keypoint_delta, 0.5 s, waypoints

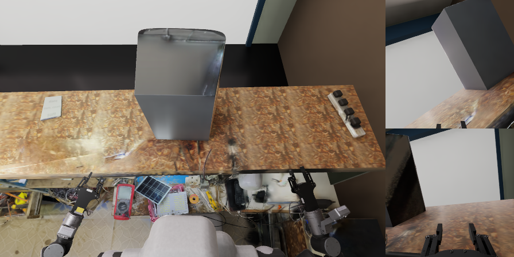R 397 788 213, -28 -20 94, 94 16 31, 43. L -360 818 197, 38 -18 90, 86 43 -28, 33. Camera 1207, 1 90 45, 100 -1 0

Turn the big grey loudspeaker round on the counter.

R447423601467468455413458464 L536461611457441504506470483
